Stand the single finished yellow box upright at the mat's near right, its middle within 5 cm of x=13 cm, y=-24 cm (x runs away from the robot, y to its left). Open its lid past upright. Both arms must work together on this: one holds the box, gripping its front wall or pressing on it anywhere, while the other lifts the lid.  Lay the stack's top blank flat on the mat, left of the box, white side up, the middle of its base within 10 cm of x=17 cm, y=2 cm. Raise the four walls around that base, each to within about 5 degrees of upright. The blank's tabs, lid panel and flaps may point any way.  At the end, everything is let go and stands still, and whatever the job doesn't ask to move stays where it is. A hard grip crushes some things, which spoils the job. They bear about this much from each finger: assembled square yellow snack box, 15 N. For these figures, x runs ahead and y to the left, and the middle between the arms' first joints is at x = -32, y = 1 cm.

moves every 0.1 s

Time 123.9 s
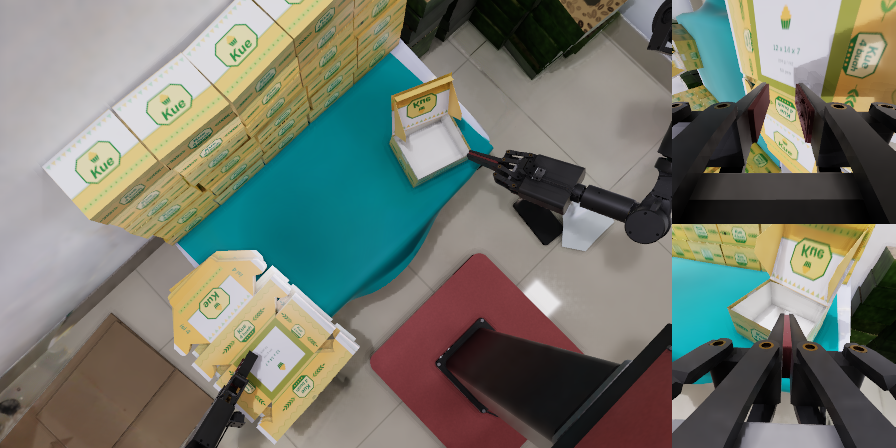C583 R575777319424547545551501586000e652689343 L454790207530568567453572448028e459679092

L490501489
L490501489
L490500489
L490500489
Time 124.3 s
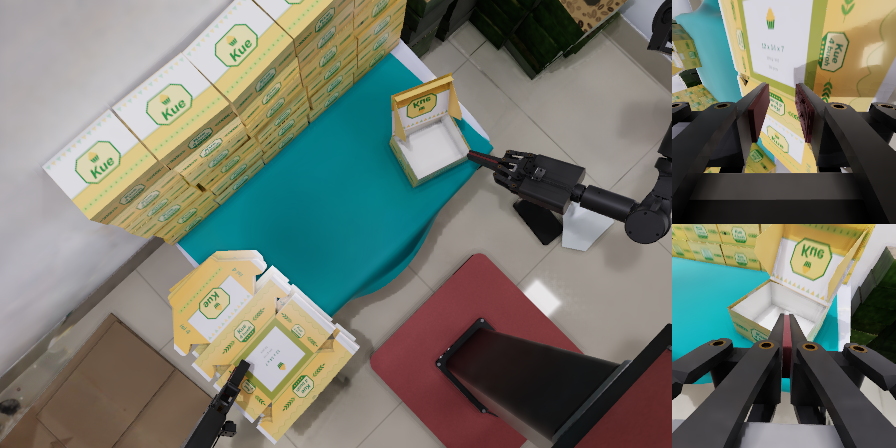C583 R575777319424547545551501586000e652689343 L450790203530568566453572448028e459678091

L493500492
L493500492
L492501490
L490501489
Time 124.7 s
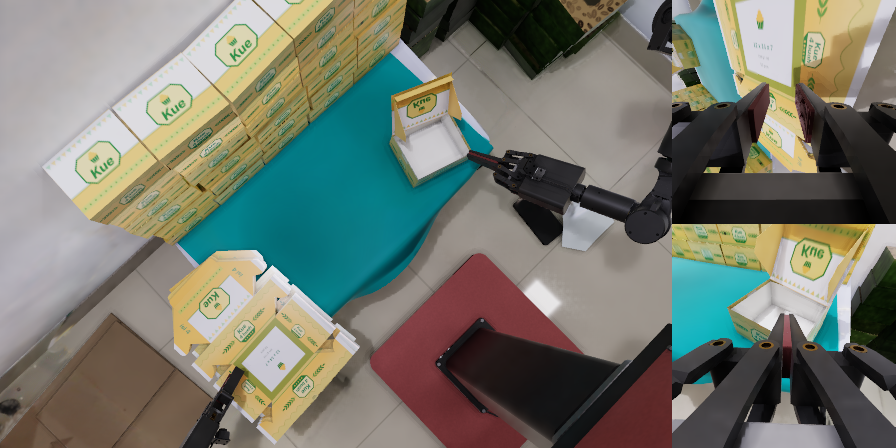C583 R575777319424547545551501586000e652689343 L447790199530568566453571448028e459677090

L490500489
L490500490
L490500490
L490500489
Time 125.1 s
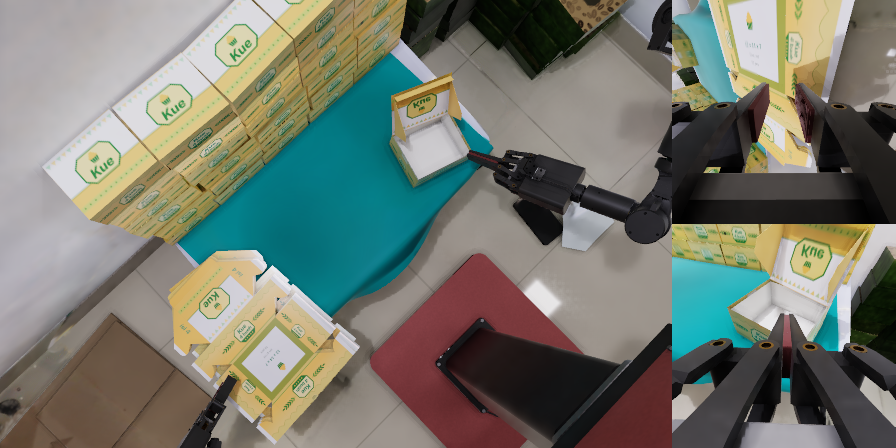C583 R575777319424547545551501586000e652689343 L443790194531568566453571448028e459677090

L493501492
L493501492
L493501491
L491502489
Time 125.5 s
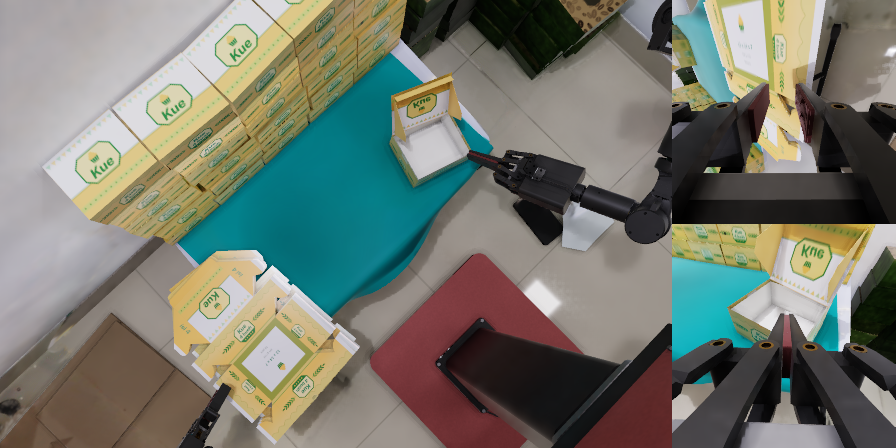C583 R575777319424547545551501586000e652689343 L440791190531569566453571448028e459677090

L491502489
L492502490
L492501491
L493501492
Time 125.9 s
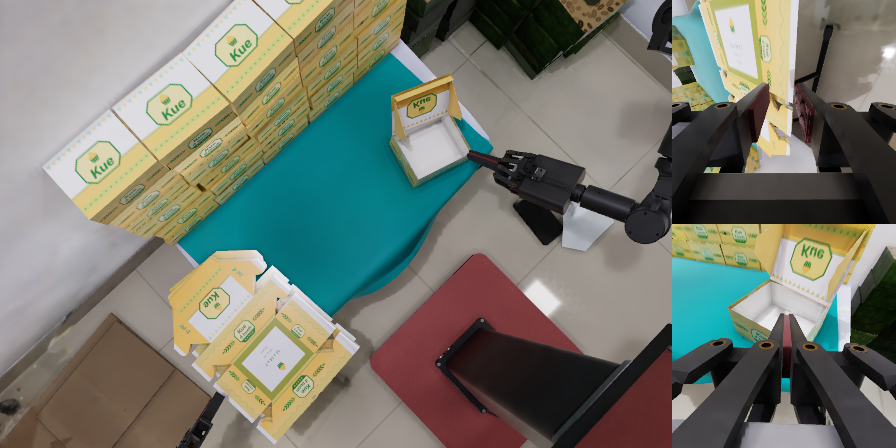C583 R575777319424547545551501586000e652689343 L436792185530569566453571448028e459677090

L494501494
L497503495
L499505495
L500505495
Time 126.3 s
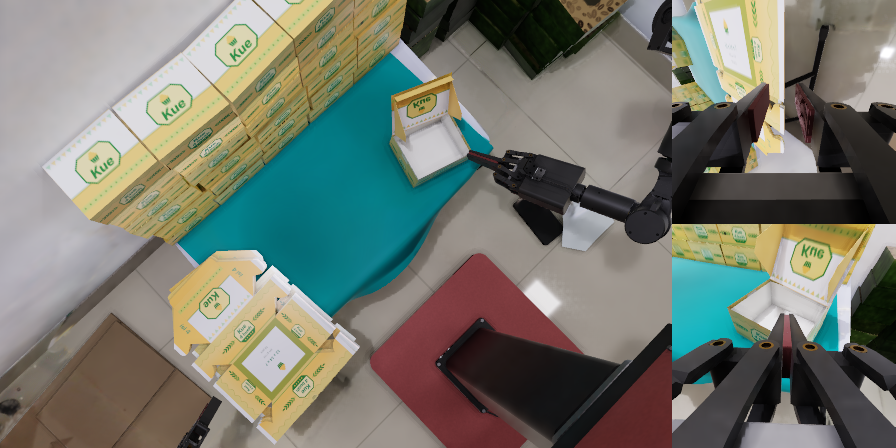C583 R575777319424547545551501586000e652689343 L435793183530569566453571447028e459678091

L500505496
L500504497
L500504497
L500504497
